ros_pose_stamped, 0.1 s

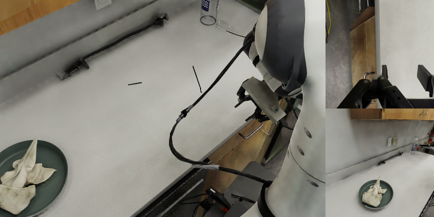R 293 -356 278, 38 15 -91, 92 -12 37, 50. Camera 41 302 1113, 42 -46 -78, -74 -67 0
pose: {position: {x: 0.2927, y: -0.3561, z: 0.2777}, orientation: {x: 0.722, y: 0.660, z: 0.196, w: 0.075}}
gripper: {position: 0.0500}

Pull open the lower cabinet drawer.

pose: {position: {x: 0.2623, y: -0.3816, z: 0.2632}, orientation: {x: 0.717, y: 0.653, z: 0.213, w: 0.115}}
